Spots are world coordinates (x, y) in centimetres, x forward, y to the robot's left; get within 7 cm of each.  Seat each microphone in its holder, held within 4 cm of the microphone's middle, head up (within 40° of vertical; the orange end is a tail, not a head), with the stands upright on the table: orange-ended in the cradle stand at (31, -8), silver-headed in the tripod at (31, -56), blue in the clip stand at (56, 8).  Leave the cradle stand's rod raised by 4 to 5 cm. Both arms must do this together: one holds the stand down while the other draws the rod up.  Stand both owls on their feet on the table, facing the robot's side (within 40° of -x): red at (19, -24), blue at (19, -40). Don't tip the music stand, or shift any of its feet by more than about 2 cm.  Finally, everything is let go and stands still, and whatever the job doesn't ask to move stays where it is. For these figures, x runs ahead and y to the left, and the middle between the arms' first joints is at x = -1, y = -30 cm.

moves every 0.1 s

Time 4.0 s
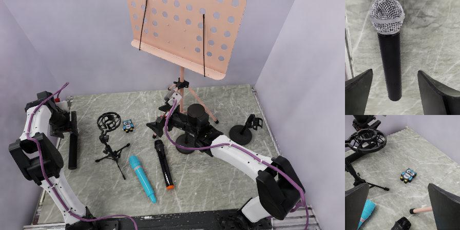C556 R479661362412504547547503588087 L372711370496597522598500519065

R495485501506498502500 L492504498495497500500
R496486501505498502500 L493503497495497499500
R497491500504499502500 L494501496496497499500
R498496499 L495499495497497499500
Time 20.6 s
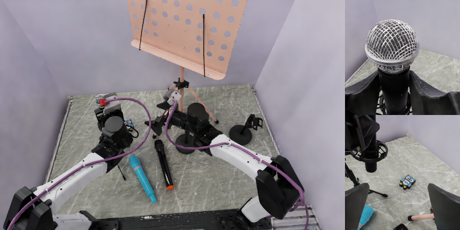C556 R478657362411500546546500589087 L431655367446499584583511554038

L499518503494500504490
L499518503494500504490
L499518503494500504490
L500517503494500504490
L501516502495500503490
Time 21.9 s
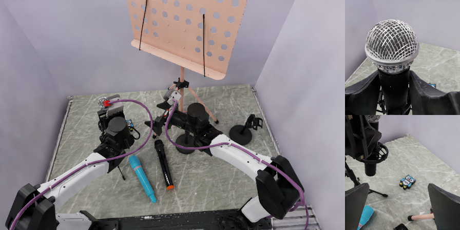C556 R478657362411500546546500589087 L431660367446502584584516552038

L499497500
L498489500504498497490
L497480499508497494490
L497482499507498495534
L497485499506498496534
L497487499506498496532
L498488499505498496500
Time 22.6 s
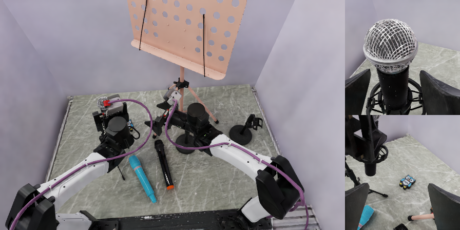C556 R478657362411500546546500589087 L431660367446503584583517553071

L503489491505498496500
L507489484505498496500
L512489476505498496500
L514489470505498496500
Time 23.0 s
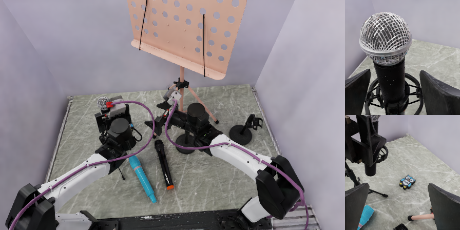C556 R478657362411500546546500589087 L434661365448503585584518551071

L511487466505497495500
L507485465506496494500
L499478466506498494500
L492474467506500494500
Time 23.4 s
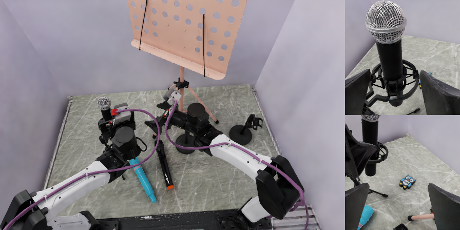C556 R478657362411500546546500589087 L439659357450503586585518549071

R494505496500499499494 L480467469506504493500
R487510492499498499494 L472463470506508492500
R484512490499498499495 L473466474505510493500
R476520487499497498491 L473470477504513493500
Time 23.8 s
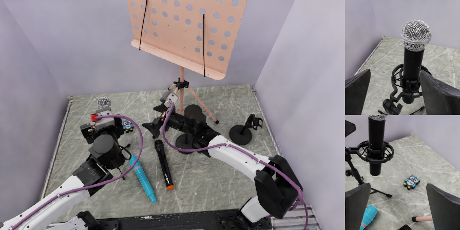C556 R474659359410501543543500590081 L431648348456501590589511543071

R473524486499497498491 L473477480503515494500
R472526486499498498493 L476481482502516495500
R470529484499498497490 L479480482503516495500
R471529484499498498491 L483480483503516495500
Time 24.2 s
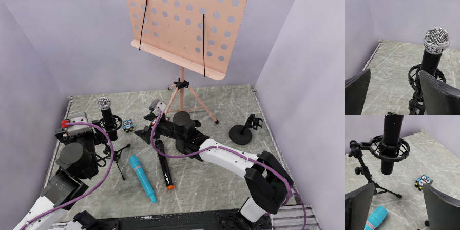C556 R464665353408503538538501592069 L421642341467501594594508533071

R471529484500498498493 L486479484503516494500
R470530483500498498490 L489477484504515494500
R470529483500499498490 L492472483505515493500
R470527483501499498493 L495471482506514494500
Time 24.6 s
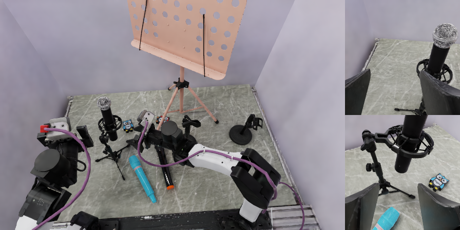C556 R454674346406507534534502594057 L414641336476504597597507524071

R472523485501499499491 L497471483506513494500
R475517489502499499492 L500473485507512494500
R479510493502500500494 L502474486507510495500
R482504496503500501500 L503474488508509495500
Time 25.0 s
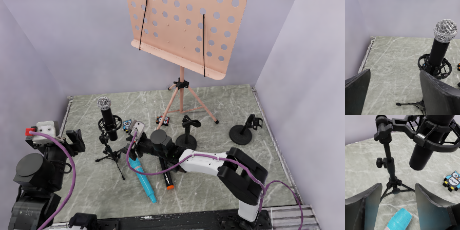C556 R447682341405510531531502595049 L412640333484508598599505516071

R486501498503501502500 L504472490509507496500
R488502498503501501495 L503471491510505496500
R490502499503501501495 L503471492510504496500
R491502498 L502470491511503497500
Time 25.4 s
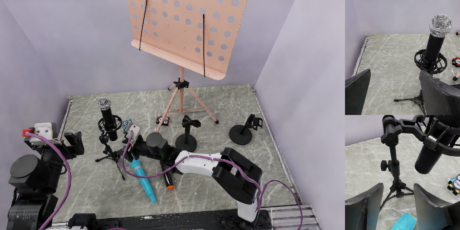C556 R443683339405510530531502595045 L412640332489510599599504511071

R491502499502500501500 L500469491511502497500
R491502499 L500468491511502497500
R491502499 L499468492511502497500
R493501498 L499469493511501498500
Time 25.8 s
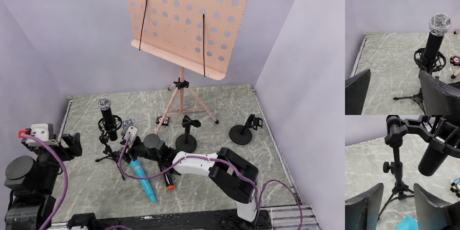C556 R441685339405510530530501595045 L411640330490511599600502510071

R495500499 L501470494512501498500
R497499500 L503470495512501498500
R498498502 L502469495512500499500
R498499502 L501470495512499499500
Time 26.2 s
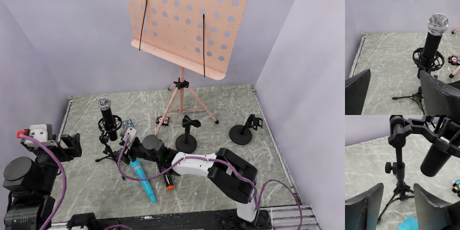C556 R440685338405510530530501595045 L412639330492510599600501508071

R498499502 L500471496511499499500
L499476498510499499500
L498482500507499499500
L499490502504499500500
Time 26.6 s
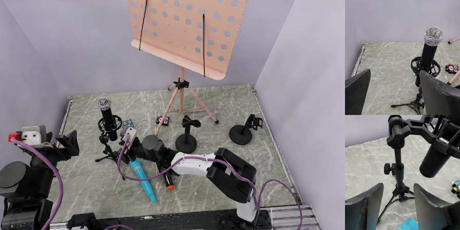C556 R440685339405509531531501595045 L412633329492502600600500508071

L499496501
hold
L499502501
L499503501
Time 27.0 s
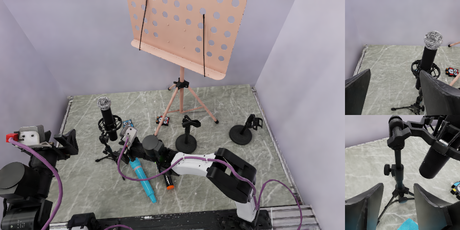C556 R440684339405508531531500595045 L412632329491500600600500509071

L500503501
L500503501
L500503501
L500503501
L500503501
L500503501
L500503501
L500503501
L501503501
L500503501
L500503501
L500502500
L500502500
hold
R492501502
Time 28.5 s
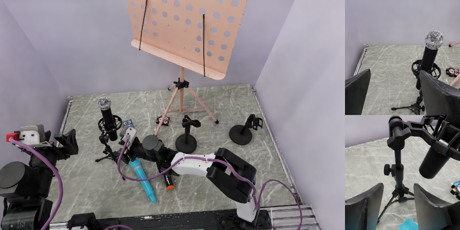C556 R440684339405508531531500595045 L411632329491500600600500509071

R483501504
R477503506
R479507506
R484510506499501497500
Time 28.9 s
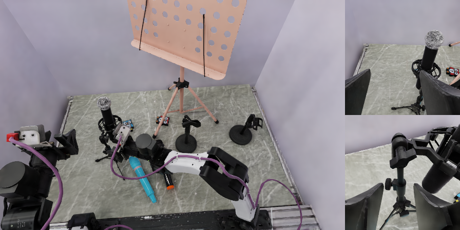C556 R433683340405506530530500595045 L411632329491501600600500509071

R488509506499502497500
R491508506499502498500
R492507505
R493507504
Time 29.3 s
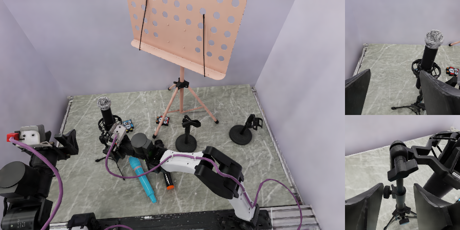C556 R429684341405506530530499595045 L412632329491501600600500509071

R493507504499501497500
R493507504498501497500
R494507503
R497508502
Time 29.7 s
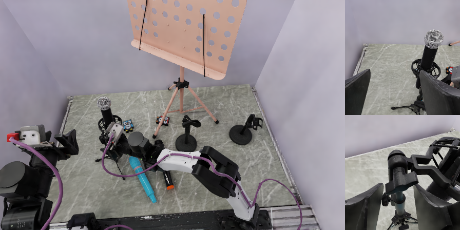C556 R426683343405506531531499595045 L412632329491501600600500509071

R500509501498501497500
R502508500499501498486
R501507500499501498486
R501506500499500498489
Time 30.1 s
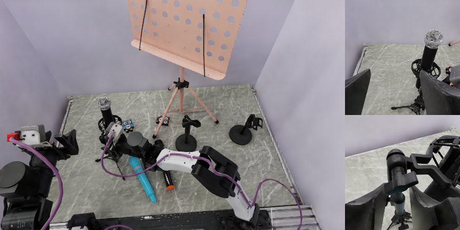C556 R426684343405507531531500595032 L412632329491501600600500509071

R501506500
R501505500
R501503500
R501501500500500500469
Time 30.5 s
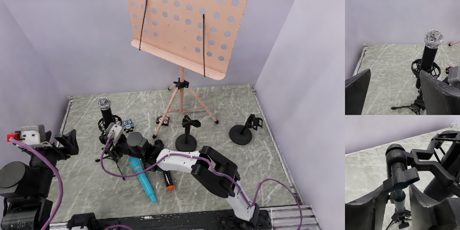C556 R426686343405509531531500595026 L412632329491501600600500509071

R501500500500500500469
R501500500500500500480
R500500500500500501491
R500500500500500501491
R500500500500500501491
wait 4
R499485500502500505491
R498469501505500509491
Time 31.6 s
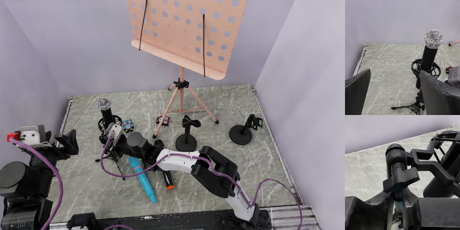C556 R426686343405508531531499595010 L412632329491501600600500509071

R498466501505500510491
R497452501506500512491
R497437501508500514491
R498433501508500515491
R498427501508500515491
R498427501508500515491
R498427501508500515491
R498427501508500515491
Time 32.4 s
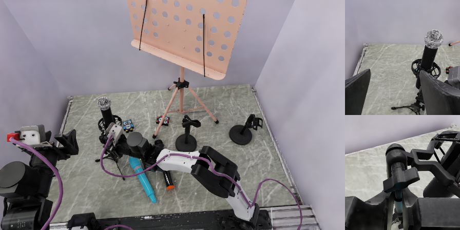C556 R426685343405509531531500595010 L412632329491501600600500509071

R498427501508500515491
R499423500508500514491
R501424499507500513491
R503434498506500509491
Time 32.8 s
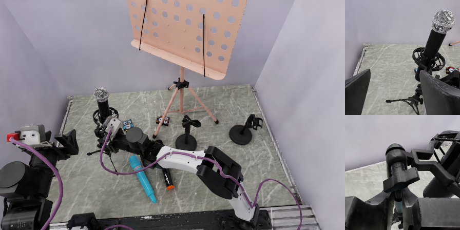C556 R425669343405497531531498595010 L412632329491501600600500509071

R511449496503501505491
R517463495
R530476493499503498491
R539482491499504498491
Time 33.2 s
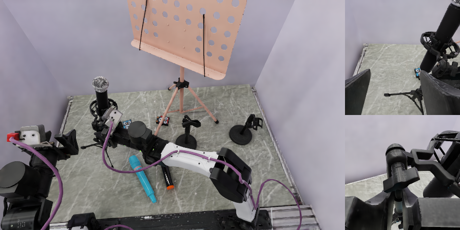C556 R429655341405492531531497595010 L412632329491501600600500509071

R545489489499505498491
R549497492498507497491 L507505503500503500500
R549504496498508497491 L514509506499505500500
R551510499498509496491 L520513509499507500500
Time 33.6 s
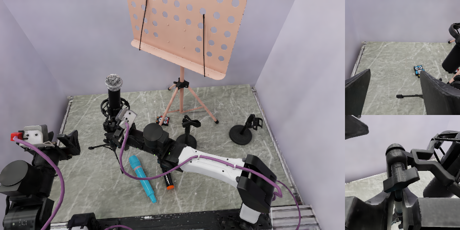C556 R443648336406491534534497594010 L413635330494503600600500506071

R538514503498508496491 L517506507501506500500
R538514504498508496491 L519506509502506500500
R539514502498508497491 L524509512502507500500
R547518499498508496491 L532514516502509500500
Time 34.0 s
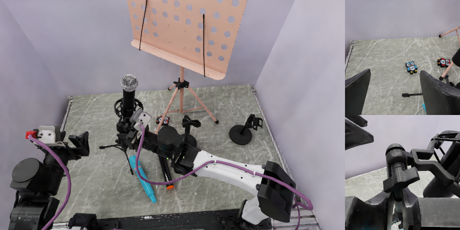C556 R454647334408492539539498592010 L421640332503505600600500497071

R538516502498507496491 L526509513502507500500
R538513502499508497491 L524508513502505499500
R538514502499508497491 L525506513503505499500
R544523499498508496491 L533510514503508499500
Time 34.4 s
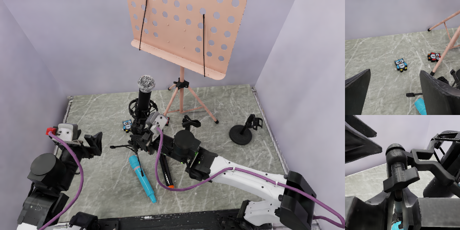C556 R466645332410491543544498590010 L430647336513508599599501487071

R536523502498507495491 L528508512503507499500
R536521502498508496491 L527508513503506498495
R537522501498508496491 L529506512504506498495
R543528499498508494491 L536508512504507498500
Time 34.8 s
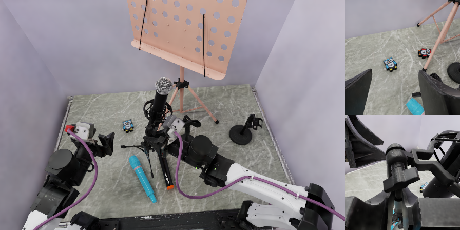C556 R478645330413489548548498588010 L439653340522510597598501478067

R535528502497507494491 L530505510503506498500
R535526504498508494491 L529506510503505498500
R535529504498508494491 L530504510504505497500
R541536502498508493491 L537507510504507497500
